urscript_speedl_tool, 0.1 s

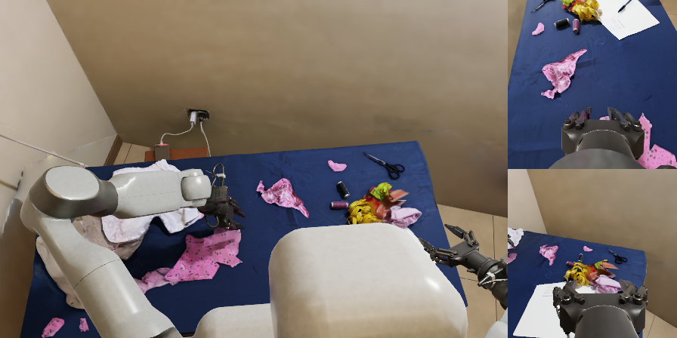R 475 1077 338, -38 58 72, 90 4 44, 89. L -51 1202 414, 45 89 1, -3 3 -100, 38. Camera 1264, -1 90 44, 100 1 0

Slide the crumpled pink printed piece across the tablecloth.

speedl(in_tool([0.000, 0.000, 0.000, 0.00, 0.00, 0.00]), a=5) # right
rq_move(0) # right
speedl(in_tool([0.095, -0.078, 0.056, -0.20, 0.03, 0.46]), a=5) # left
rq_move(148) # left
